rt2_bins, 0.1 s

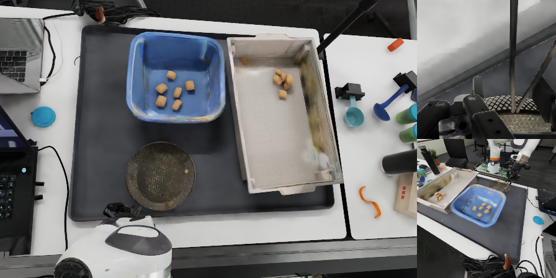R 279 267 52, 23 -19 -95, 56 83 -3, 46. Camera 299 200 855, 23 -16 -96, -3 -99 16

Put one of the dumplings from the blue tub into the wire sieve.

0 127 129 146 127 127 128 121
